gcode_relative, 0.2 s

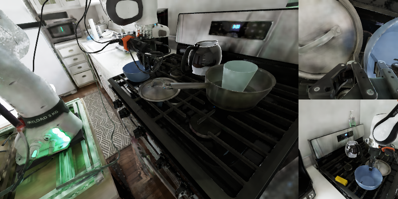R 435 14 86, 0 14 -99, -21 97 13, 25. Camera 157 -472 356, 36 70 -62, 83 -55 -13

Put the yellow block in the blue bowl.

G91 G1 X0.1 Y0.8 Z14.2 A0.1 B0.0 C0.2 S32.4
